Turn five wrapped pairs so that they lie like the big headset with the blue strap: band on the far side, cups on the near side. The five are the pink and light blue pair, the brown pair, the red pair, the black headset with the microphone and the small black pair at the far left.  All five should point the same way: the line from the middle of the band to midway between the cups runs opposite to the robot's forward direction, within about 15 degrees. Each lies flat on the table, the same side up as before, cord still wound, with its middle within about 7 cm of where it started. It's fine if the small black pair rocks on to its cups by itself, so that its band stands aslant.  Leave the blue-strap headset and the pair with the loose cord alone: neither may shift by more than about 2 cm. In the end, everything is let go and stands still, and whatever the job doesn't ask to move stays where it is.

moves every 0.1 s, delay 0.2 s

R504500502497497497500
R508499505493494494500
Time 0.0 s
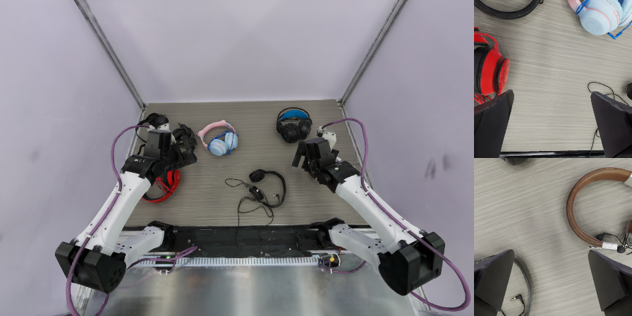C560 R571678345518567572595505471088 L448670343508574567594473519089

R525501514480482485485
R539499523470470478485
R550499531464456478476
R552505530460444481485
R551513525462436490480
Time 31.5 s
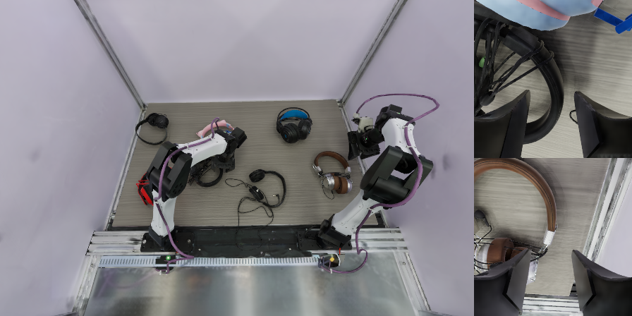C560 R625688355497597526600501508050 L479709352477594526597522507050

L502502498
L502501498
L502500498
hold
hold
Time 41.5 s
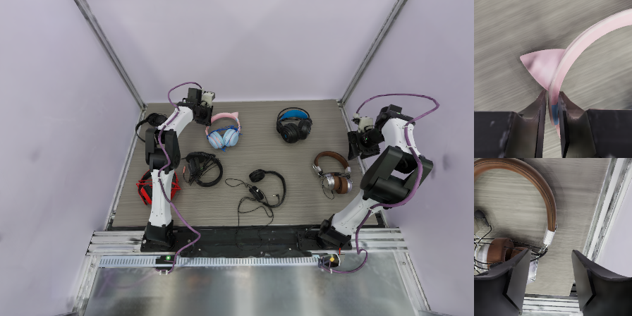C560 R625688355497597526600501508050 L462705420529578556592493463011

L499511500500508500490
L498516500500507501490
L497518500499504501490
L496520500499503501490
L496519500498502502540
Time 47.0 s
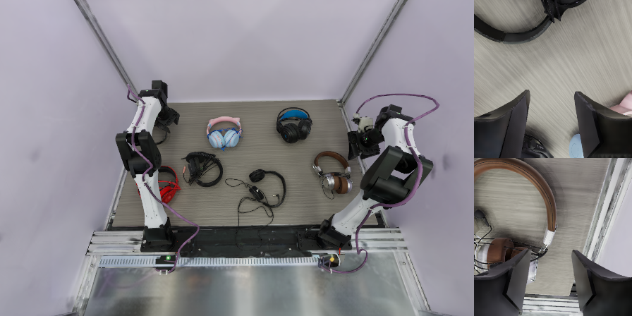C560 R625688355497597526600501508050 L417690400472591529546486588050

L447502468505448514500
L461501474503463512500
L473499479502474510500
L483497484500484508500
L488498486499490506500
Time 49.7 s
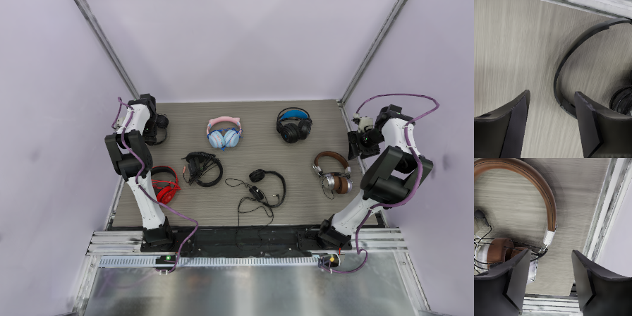C560 R625688355497597526600501508050 L391698387444583502481485597050

L497524516504505499500
L499526512502504499500
L501525506499503498500
L501523503498502498500
L502521501497502497500
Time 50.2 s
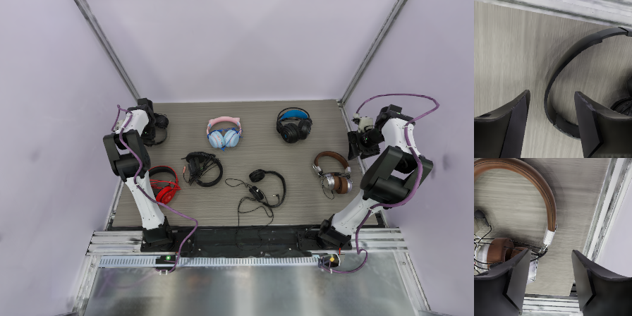C560 R625688355497597526600501508050 L388703390443582509485479597050

L502520500497502497500
L502520499497502497500
L502519499497502497500
L502517499497501498500
L502512499
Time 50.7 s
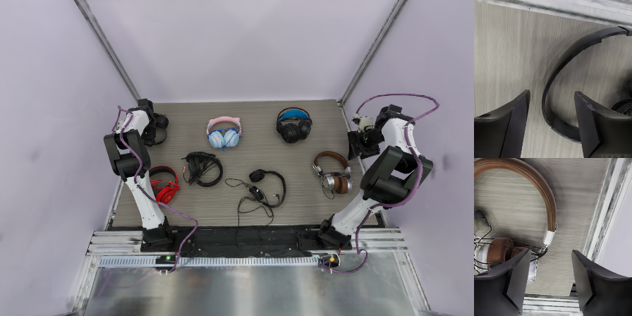C560 R625688355497597526600501508050 L387705391444582509486479597050

L501506499
hold
hold
L500497500
L500497500
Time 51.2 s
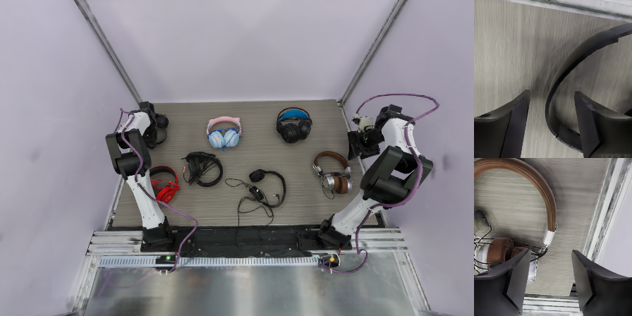C560 R625688355497597526600501508050 L388709391446584508486482597050

L500497500
L500497500
L500497500
L500497500
L500498500
L500498500
L500498500501500500460
L500497500501500500460
L500498500501500500462
L500497501501500500489
L499496502501500500493
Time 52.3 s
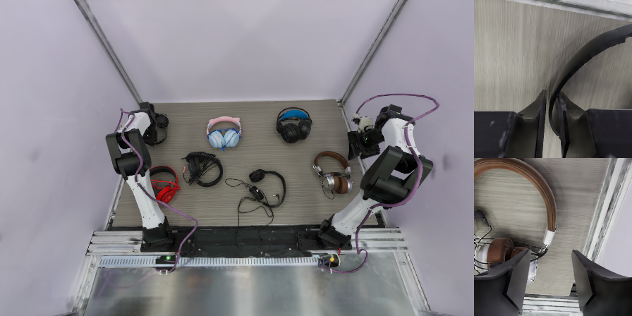C560 R625688355497597526600501508050 L388709390446584507486483598010

L500496500500500500494
L500496500500500500494
L500496500500500500494
L500492500
L500488500
L500480501
L499472502
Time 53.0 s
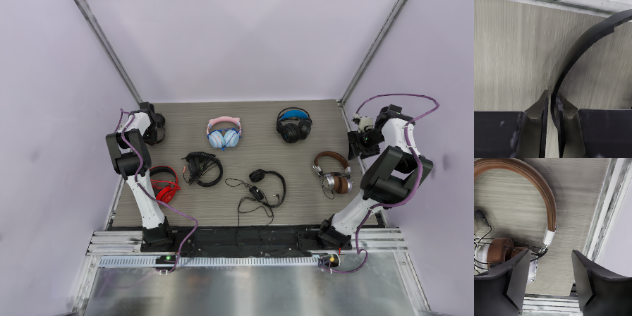C560 R625688355497597526600501508050 L388709391446584508486482597007

L499470501502505501495
L498469501503510501495
L496474498504526500495
L494481495505541500495
L494487500506554500495
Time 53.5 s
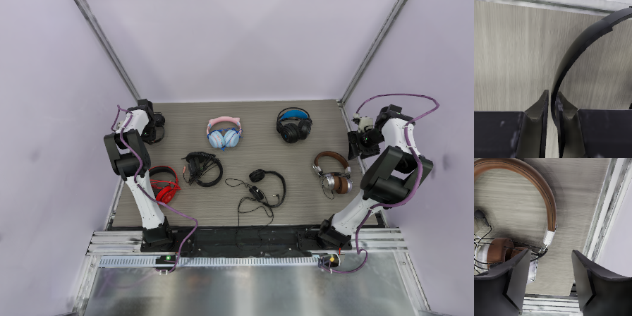C560 R625688355497597526600501508050 L389704388447584507492486599006

L495488511508562500495
L501487527510568500495
L509489533511571500495
L516492534511569500495
L521495531510565499495
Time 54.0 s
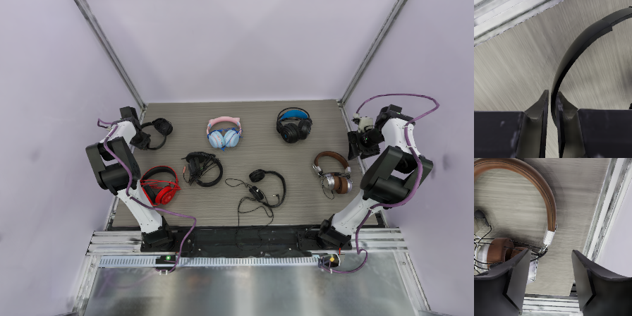C560 R625688355497597526600501508050 L386703381465588532547487587006

L519497526509549499495
L515499524509534499495
L509501521507520499495
L505503518506512498495
L502502517506507498495
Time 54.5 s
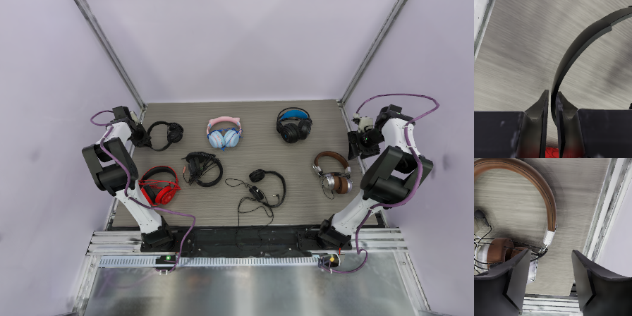C560 R625688355497597526600501508050 L391701385491587549588484545006

L502501517506505498495
L501500517506504497495
L501500517506503497495
L501500515506502498495
L500500511504501499495
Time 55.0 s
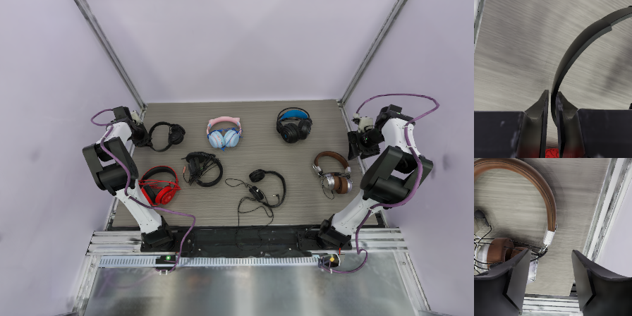C560 R625688355497597526600501508050 L392702386495586550590483539006

L500499506
L500499503
hold
hold
hold
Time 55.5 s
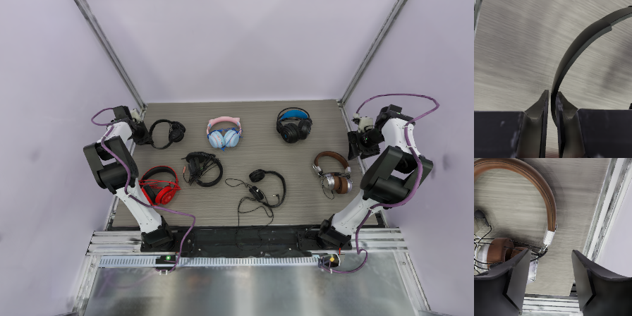C560 R625688355497597526600501508050 L392702390497584554591480537006

L500502499500502500495
L500505499500503500495
L500509499500506500495
L500514498499509500495
L501517498499509500495
L502518497499508500495
L502514498500506500495
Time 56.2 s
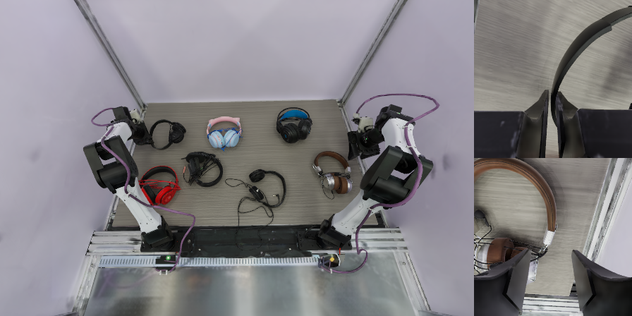C560 R625688355497597526600501508050 L391704390500584555592480532006

L502511497500504500495
L502510495499502499540
L503510493498501499540
L503511492497501499538
L502512490496501499507
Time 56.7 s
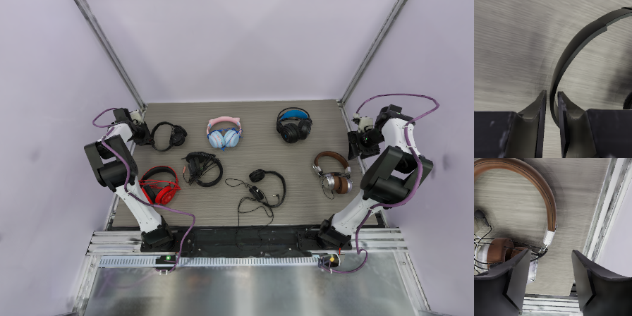C560 R625688355497597526600501508050 L391706392502582557594479526027

L502513489495500500500
L502513489495500500500
L501513489495500500500
L501511490496500500500
L500507493497500501500
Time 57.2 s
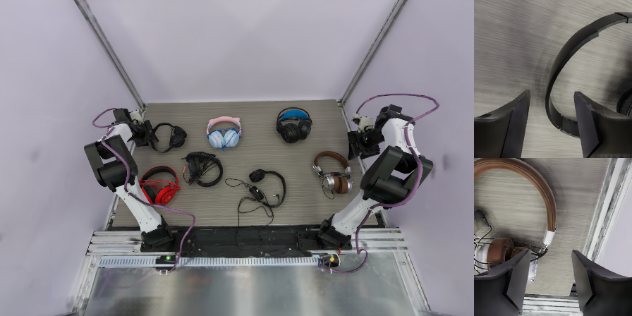C560 R625688355497597526600501508050 L392706392504582557594478526049

L499504495
L498501498
hold
hold
hold
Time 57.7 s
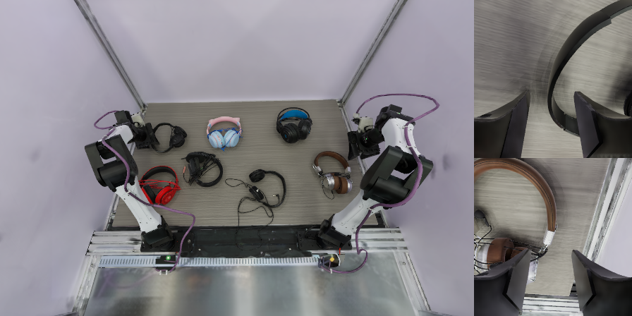C560 R625688355497597526600501508050 L392708390503584555594479526049

hold
hold
L500494498
L499489497
L497478495
L495466495
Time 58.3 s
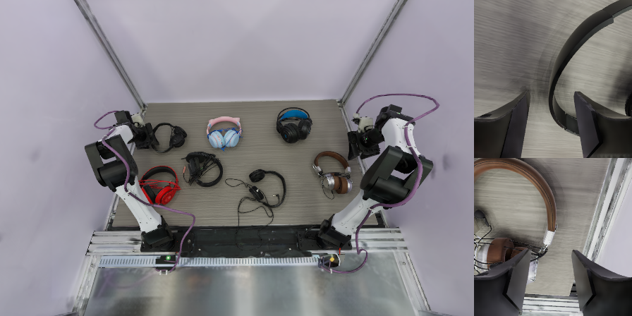C560 R625688355497597526600501508050 L392709389503584554594480526049

L495455497502499501500
L495444502504498502500
L507424515503485505500
L518410526501471507500
L531411536504453509500
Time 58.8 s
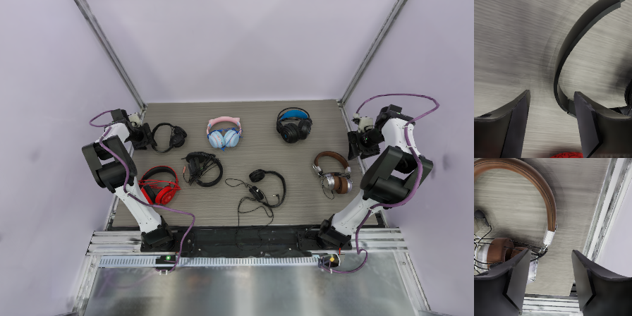C560 R625688355497597526600501508050 L391704386503587550593480529049

L544420539508443510500
L544459533515435509500
L534489531522430510500
L516516523522440509500
L504523521523451508500
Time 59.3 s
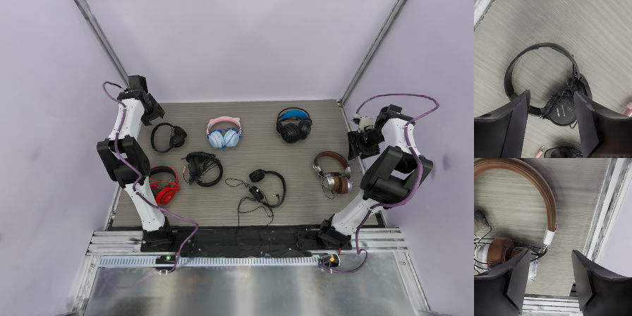C560 R625688355497597526600501508050 L407676402468580552573485567049

L492510515520467506500
L486494512517477505500
L488485511514486504500
L492486508510491503500
L495489507508493502500
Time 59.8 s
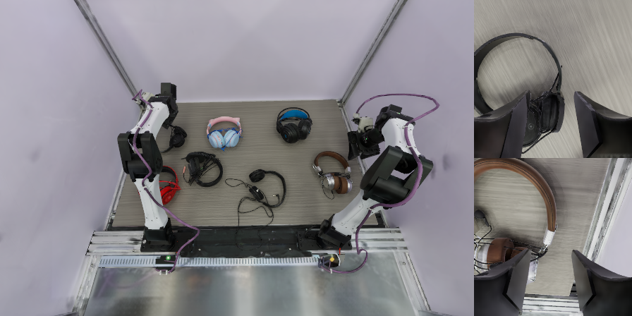C560 R625688355497597526600501508050 L412685407442570543541479589049

L496490505506495502500
L497491504505496502500
L498493503503498501500
L499495502
L500496502
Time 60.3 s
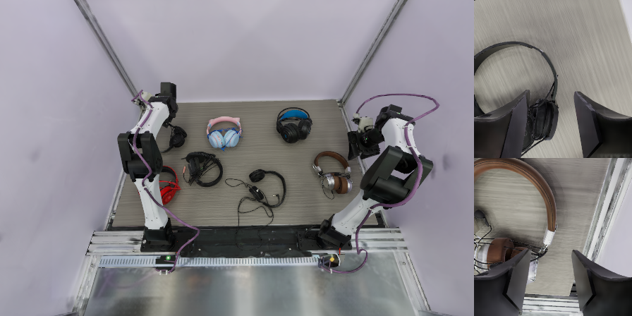C560 R625688355497597526600501508050 L410683408438566543535475590049

L501496502
L501496502
L501498501
hold
L501502499
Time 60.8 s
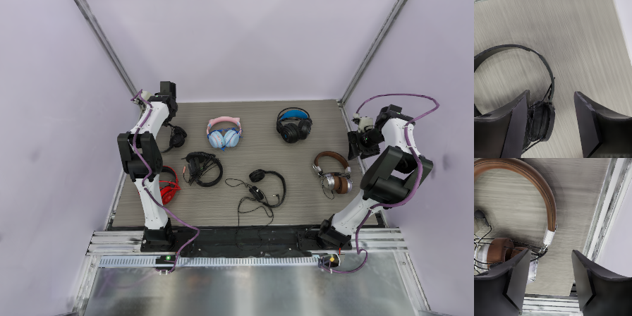C560 R625688355497597526600501508050 L410682409438565543534473590049

L500502499
L500502499
L501502499
L501502499
L501502499
L501502499
L501502499
L498512504499498500500
L494523509499496500500
L491537515500495500500
L489547517499495500500
L488544517501495500500
L487534518504496501500
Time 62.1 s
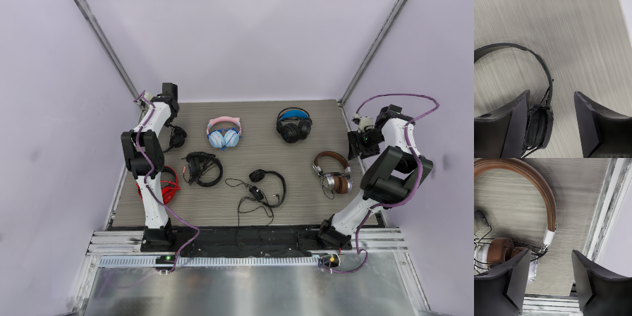C560 R625688355497597526600501508050 L410689411437566541534475591049

L489519516506497501500
L492509515507498501500
L494503511505498501500
L495503507504498501500
L495503504502498501500
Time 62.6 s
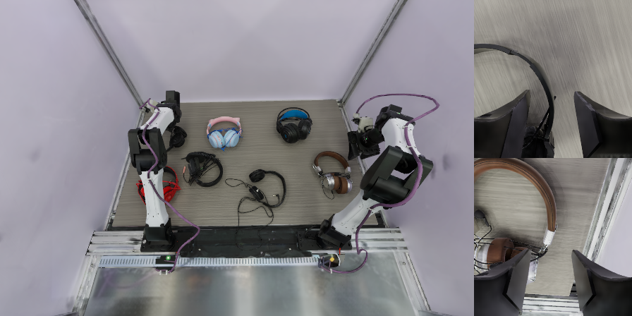C560 R625688355497597526600501508050 L408701415437567540532475592049

L495501503502498501500
L495500503502498501500
L495500503502498501500
L495500503502498501500
L496499502
L497498502
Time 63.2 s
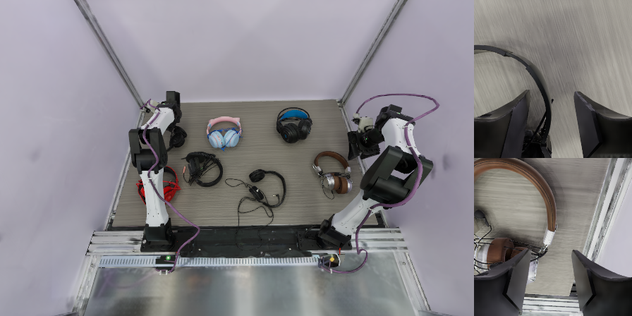C560 R625688355497597526600501508050 L407702416436566540531475592049

L499498501
hold
hold
hold
hold
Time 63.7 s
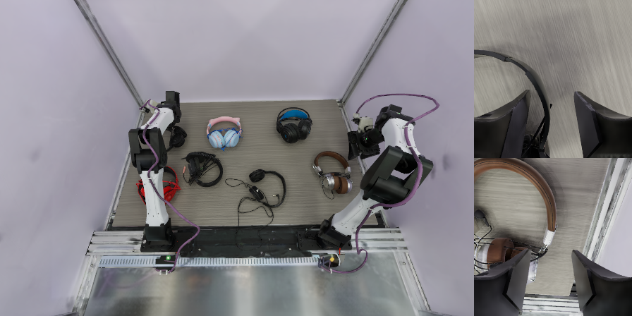C560 R625688355497597526600501508050 L406702417435565540530474592049

L501501499500500500460
L500501499500500500460
L500501499500500500462
L501501499500500500490
L501501499499501500494
L501501499499501500494
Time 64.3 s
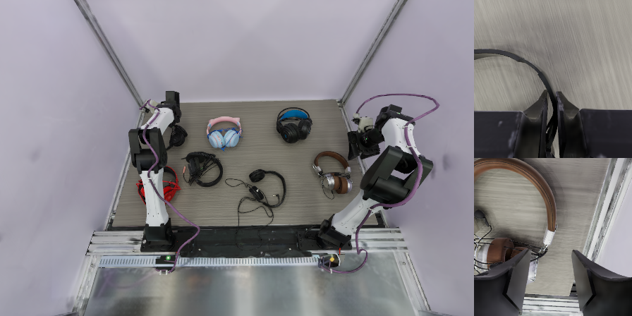C560 R625688355497597526600501508050 L406701417435565540530473592007

L501501499499501500494
L501498499
L501494499
L501488499
L501483500499503500494
L505480507499516500494
L509478514500529500494
L514477520501548499494
L517477522502561499494
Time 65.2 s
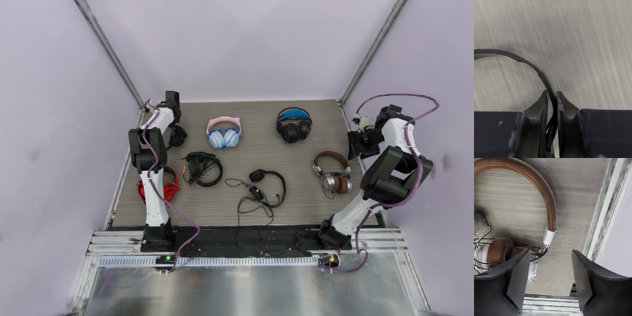C560 R625688355497597526600501508050 L407702417437565542534475591007

L519475520503571500494
L521473519506577500494
L523472512507581499494
L524472505509583498494
L521475499509579497494
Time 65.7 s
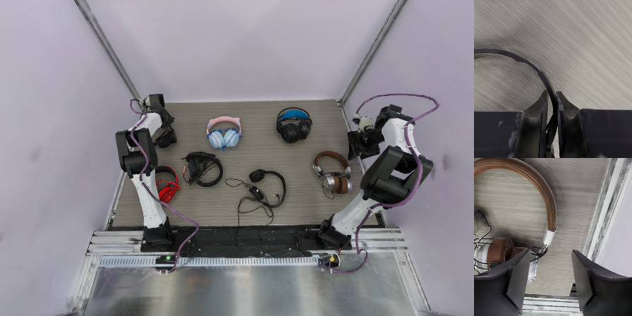C560 R625688355497597526600501508050 L407703420476571566580476555007

L519482495508573497494
L520495491505556497494
L523503486502540496494
L524501485501526495494
L521491492503517496494
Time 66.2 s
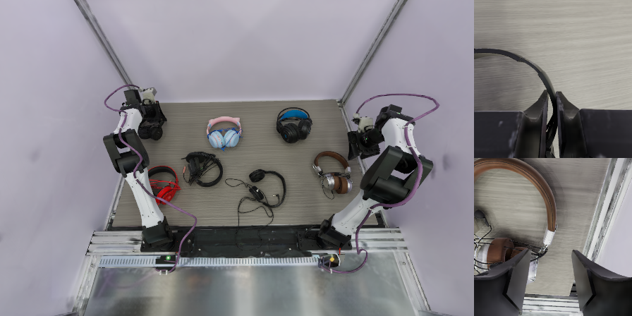C560 R625688355497597526600501508050 L404699422529568568595474486007

L517485499505512496494
L515485501505510496494
L514485502504509496494
L512486502504507496494
L509489503504505497494
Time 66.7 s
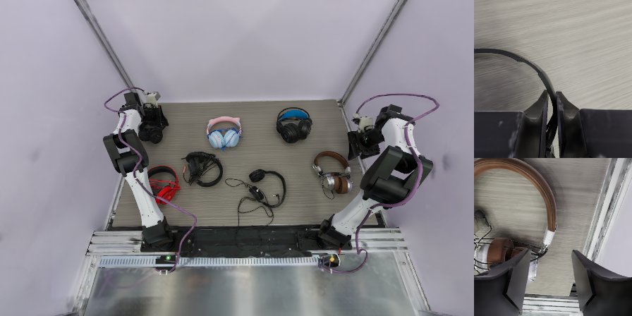C560 R625688355497597526600501508050 L407701418538569562592472474007

L507497500501503497494
L505500500
L503500500
hold
hold
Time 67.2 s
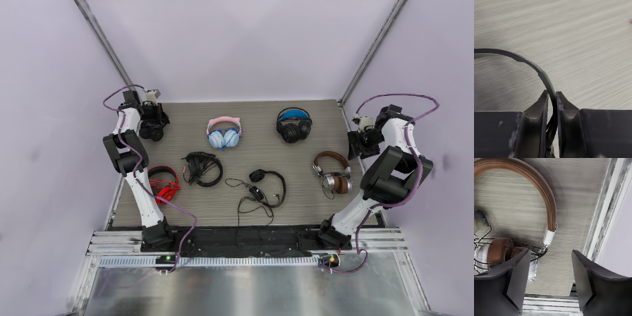C560 R625688355497597526600501508050 L410698419544565562590470468007

hold
L498501501
L498502500
L499502500
L499502500
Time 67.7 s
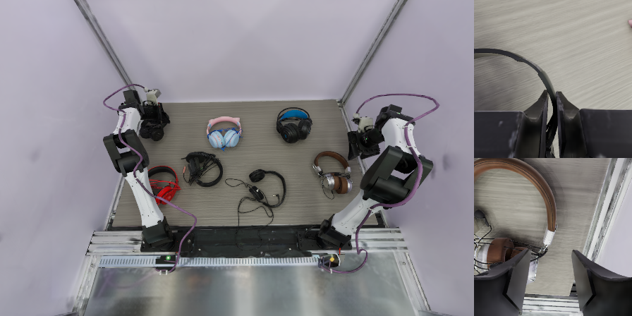C560 R625688355497597526600501508050 L410697419544565562590470468007

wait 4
L499502500500498501494
L498504500500497501494
L499508500500496501494
L499510500500495501494
L499508500501495501494
L499503501502496501494
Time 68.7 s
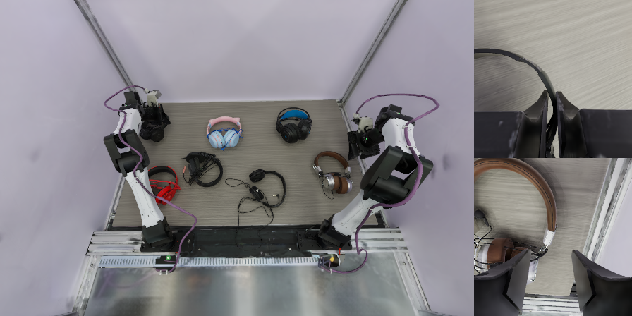C560 R625688355497597526600501508050 L410700419543566562590469469007

L500502498501497500540
L501502498500498500540
L501501497500499500537
L500498499500499500506
L500498499
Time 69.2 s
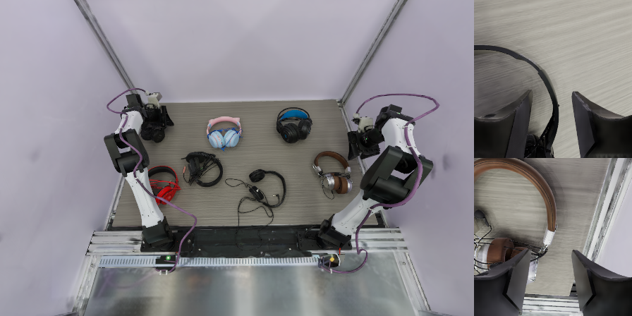C560 R625688355497597526600501508050 L410702419541565563591470472046

L500498498
L500498498
L500498499
L500496499
L500493501
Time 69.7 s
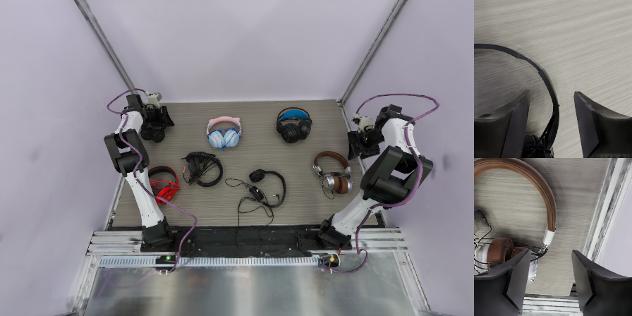C560 R625688355497597526600501508050 L410703419541566563591469473049

L500493501
L500493501
L500493501
L500494501
L500496500
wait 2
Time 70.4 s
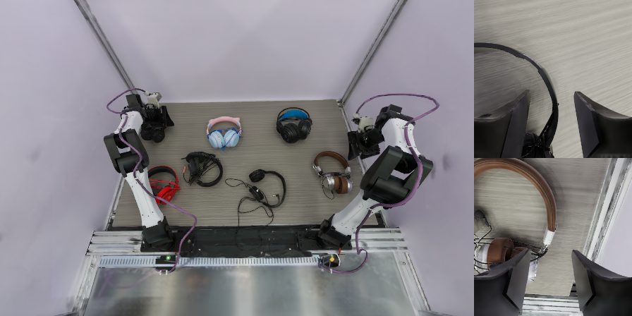C560 R625688355497597526600501508050 L410702419541566564591470473049

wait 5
L498494498
L495487497
L490470493
L485454490500501500500
L487436482501504502500
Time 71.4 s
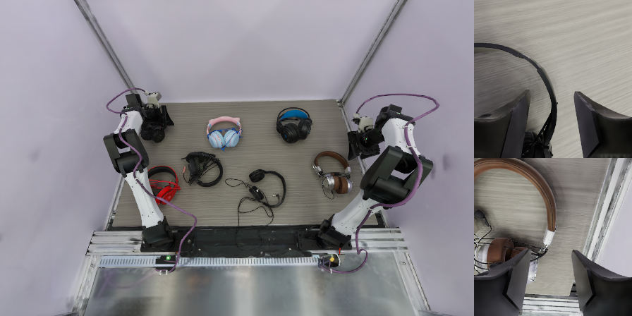C560 R625688355497597526600501508050 L410702418541566563591470473049

L489427473502507503500
L503435457500513504500
L516447447498517505500
L533468437496522507500
L542484432495525508500
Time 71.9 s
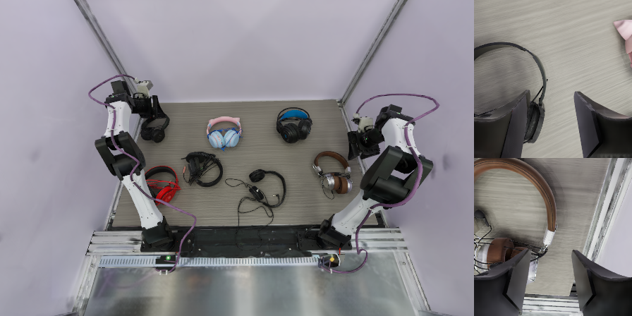C560 R625688355497597526600501508050 L407679412540566563591475468049

L551499429494528508500
L553503433495530509500
L551507434497530509500
L547510435497530509500
L545515435498530509500
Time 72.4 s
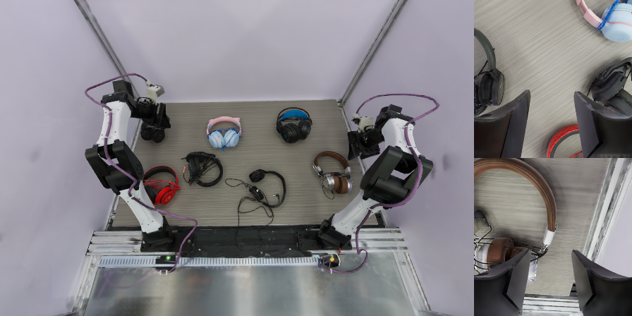C560 R625688355497597526600501508050 L423670388549572549581483444049

L544517436498529510500
L544524436498529510500
L543527436498529510500
L541531438498529509500
L540534441499529509500
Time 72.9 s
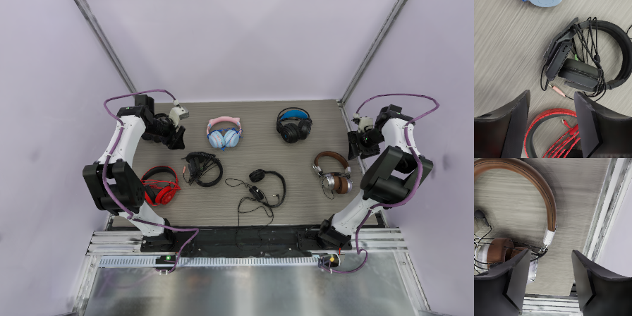C560 R625688355497597526600501508050 L443673363555578529557490418049

L537535447500527508500
L534535453501525507500
L525531466501519506500
L519527476501515505500
L510520488500509504500
